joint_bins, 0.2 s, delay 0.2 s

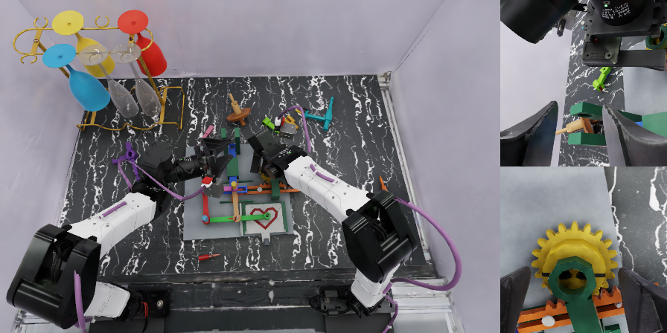R joints 34 113 79 -34 21 44, 377 -96 49, 49 -11 -86, -23 -97 0, 85. L joints -22 97 45 41 50 65, 381 37 180, 30 -95 -12, -56 -7 -83, 44. Camera 73 -3 839, 37 -2 -93, -2 -100 1

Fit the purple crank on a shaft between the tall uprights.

129 122 128 127 128 128 239 128 128 128 128 128 128 124
